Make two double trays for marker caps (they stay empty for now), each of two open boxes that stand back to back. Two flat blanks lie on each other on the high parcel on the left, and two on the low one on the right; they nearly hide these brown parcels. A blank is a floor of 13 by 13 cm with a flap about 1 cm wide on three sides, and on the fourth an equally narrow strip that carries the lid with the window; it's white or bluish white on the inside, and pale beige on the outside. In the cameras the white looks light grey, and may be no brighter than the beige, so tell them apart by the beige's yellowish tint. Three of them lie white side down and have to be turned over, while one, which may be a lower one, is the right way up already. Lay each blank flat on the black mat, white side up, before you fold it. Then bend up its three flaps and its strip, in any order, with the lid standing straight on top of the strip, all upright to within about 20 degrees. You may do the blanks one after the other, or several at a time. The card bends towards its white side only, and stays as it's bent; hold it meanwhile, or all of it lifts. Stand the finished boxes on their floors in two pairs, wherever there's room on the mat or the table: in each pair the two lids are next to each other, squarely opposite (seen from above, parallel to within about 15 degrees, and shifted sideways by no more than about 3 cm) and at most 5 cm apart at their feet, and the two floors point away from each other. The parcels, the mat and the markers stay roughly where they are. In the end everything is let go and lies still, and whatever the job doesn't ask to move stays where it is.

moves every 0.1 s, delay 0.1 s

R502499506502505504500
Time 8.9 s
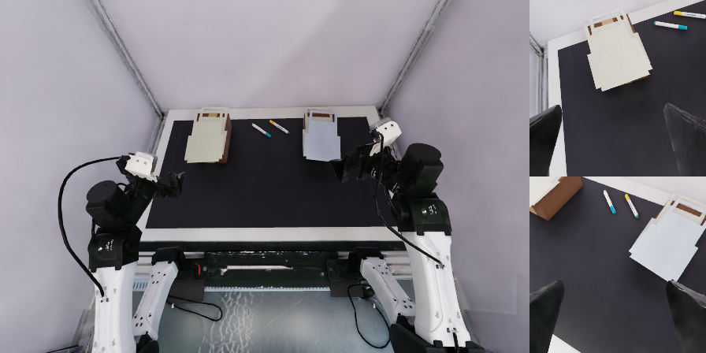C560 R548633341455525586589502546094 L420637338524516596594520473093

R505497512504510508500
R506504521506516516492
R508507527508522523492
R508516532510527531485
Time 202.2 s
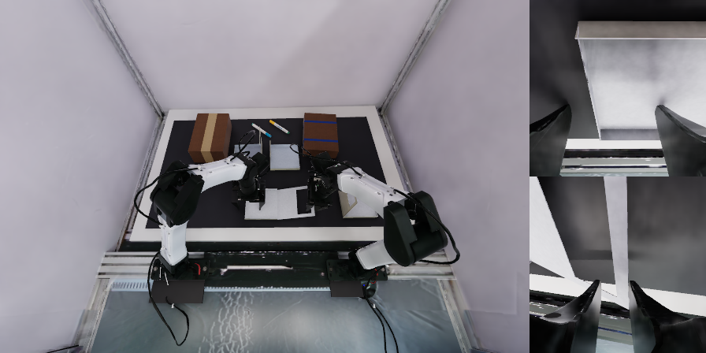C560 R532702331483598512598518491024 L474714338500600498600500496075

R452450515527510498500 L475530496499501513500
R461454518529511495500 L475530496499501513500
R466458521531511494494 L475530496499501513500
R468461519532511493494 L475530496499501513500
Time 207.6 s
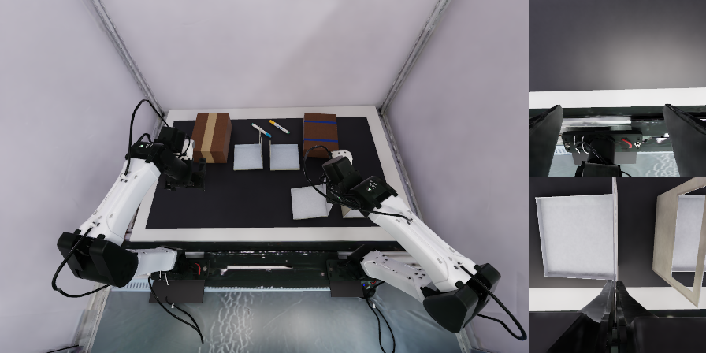C560 R547675332506581559600494499001 L425673341502596529600500495091

R510507502500496503500 L493493499504500500500
R507507502500496504500 L495493499504500500500
R505507502501497504500 L497494499503500500500
R504507502501498504500 L497495499
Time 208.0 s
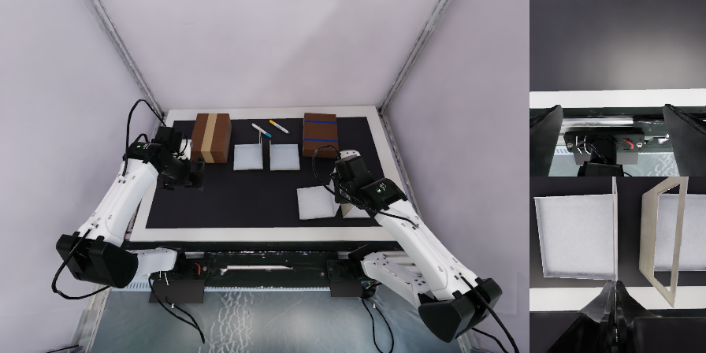C560 R553675332506581558600493498001 L424672341501595530600500495091

R503506502501498504500 L497495499
R501506503501498504500 L497495499503500500500
R501506503501499504500 L498495499
R501507502502500504500 L499496499
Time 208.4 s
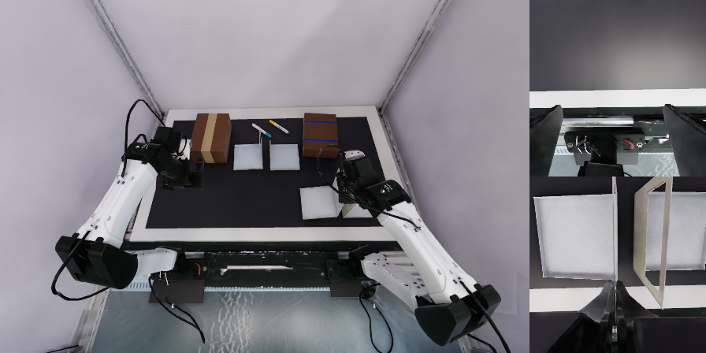C560 R556676332507581558600494497001 L423671341501595531600500496091

R500506502502500504500
R498506502502500504500
R496505503502499504500
R495505503501499503500
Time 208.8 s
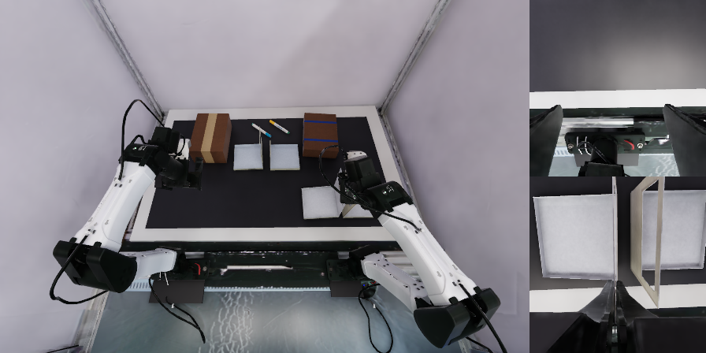C560 R557676332507581558600494496001 L423670340502594533600500495091

R495505503501499503500
R495505503501498504500
R496505503501499503500
R497503502501499503500
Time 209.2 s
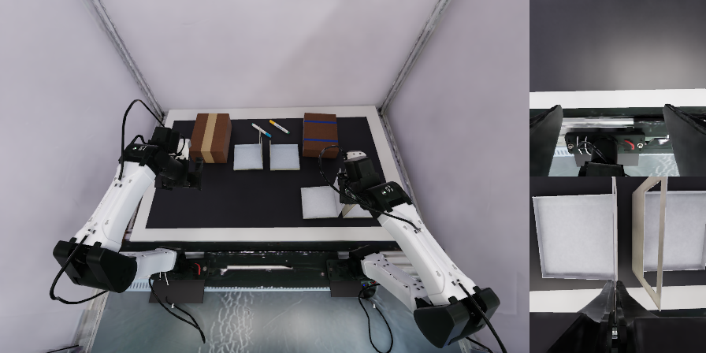C560 R557677332506581558600495496001 L423670340502594533600500495091

R497500502
R498499501
hold
hold
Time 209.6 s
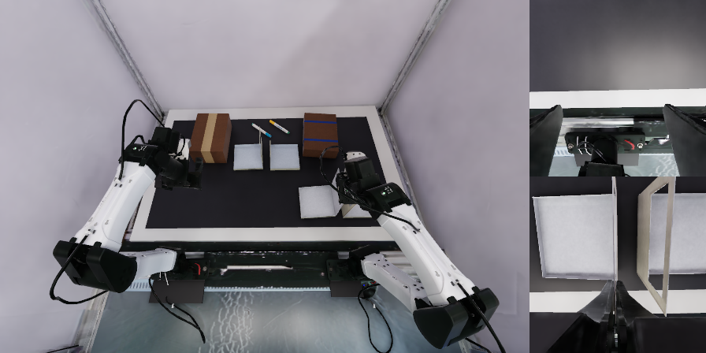C560 R556677333504581559600497497001 L423671340502594533600500495091

hold
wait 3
R501503501500500500490
R500506502501500500499
R500509502
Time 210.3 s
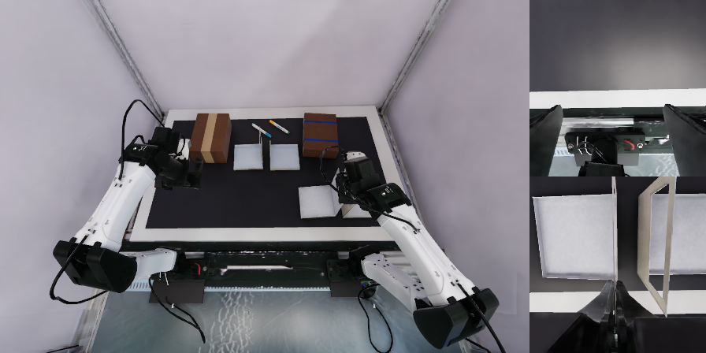C560 R556678333504580559600498497001 L423671340502594533600500495091

R500509501
R500507501
R500506501
R500504501501500500499
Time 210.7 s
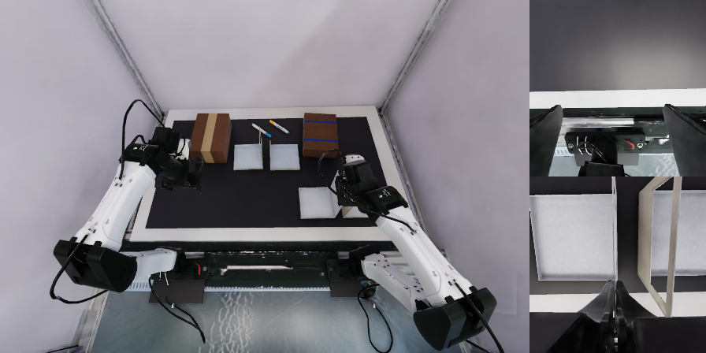C560 R556681332504580559600498496001 L423671340502595533600500495091

R500503501
R500501501500500499514
R501501500499500499510
R502500495498501499508
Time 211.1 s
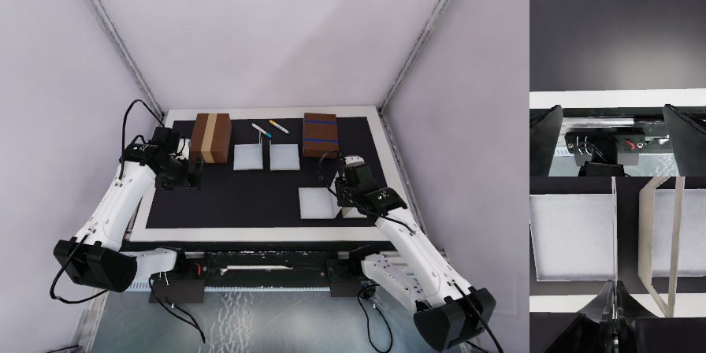C560 R556682332504580559600498496007 L423671340502595533600500495091

R502499490497501498500
R504496482497502498500
R506493474496502498500
R505487468497502498505
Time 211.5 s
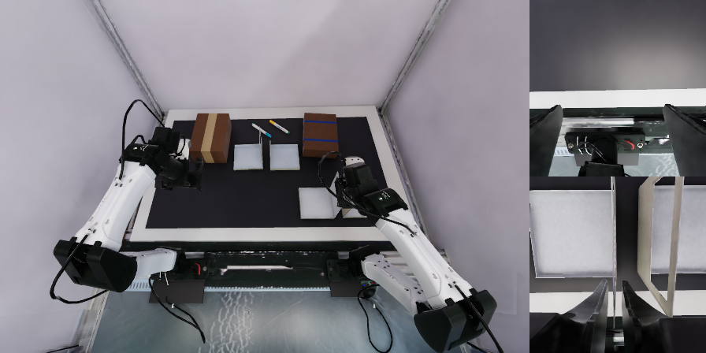C560 R556682330504581559600497497011 L423671340502595533600500495091

R504483466498502498505
R502480476499502498505
R503478488500502499500
R506472495501504498507
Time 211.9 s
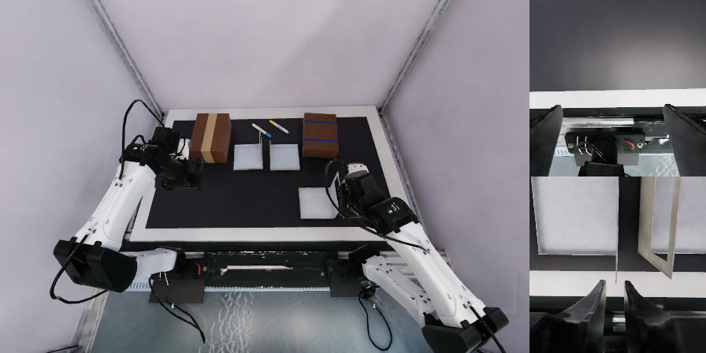C560 R556679323503581559600497499016 L423671340502595533600500495091

R507468497502504497507
R506457499506504497517
R506451500509504497513
R504453500510503498520
